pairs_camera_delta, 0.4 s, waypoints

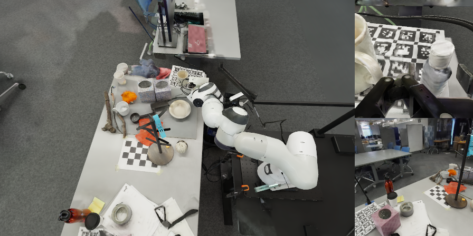R 167 -276 1484, 11 -53 84, 99 10 -6, 59. Camera 1244, 0 -46 -89

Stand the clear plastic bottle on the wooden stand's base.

position x=+0 y=+1 z=-2 rotation rx=-0.3 ry=-0.2 rz=+0.0 grip=-5
